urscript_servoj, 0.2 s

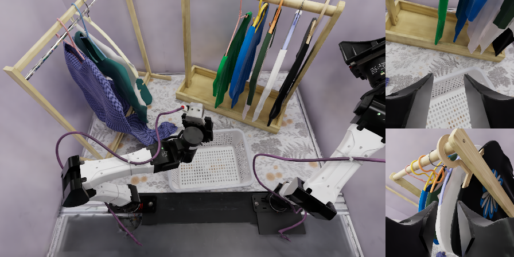R joints -40 70 110 -34 -40 45, 285 -377 564, 100 1 8, 6 -76 -65, 29. L joints -71 71 58 -3 -47 -24, 233 -4 284, 92 -36 -18, -32 -93 20, 45. Camera -191 30 943, 52 2 -86, 0 -100 -2
servoj([-0.7008, 1.2233, 1.9121, -0.5891, -0.6987, 0.7825]) # right
rq_move(174) # right
servoj([-1.2305, 1.2418, 1.0109, -0.0445, -0.8262, -0.4141]) # left
rq_move(129) # left

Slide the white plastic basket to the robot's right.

rq_move(173) # right
servoj([-1.1853, 1.1842, 1.0870, -0.4255, -0.7221, -0.6569]) # left
rq_move(126) # left
